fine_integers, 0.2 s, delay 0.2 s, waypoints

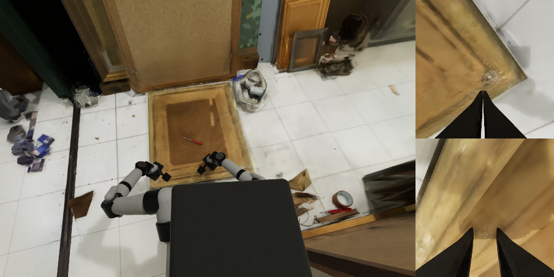R 453 -20 46, 0 -1 -100, 74 67 -1, 28. L 386 322 103, 1 -1 -100, -83 55 -1, 1. Camera -147 19 1417, 51 -2 -86, -5 -100 -1
45259,-1955,4633,12772,28702,-119,2802,38646,32204,10255,-14845,27664,-148,116

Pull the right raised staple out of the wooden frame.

45249,-2106,4327,12857,28665,-156,2786,38290,32788,10353,-14891,27679,46,0
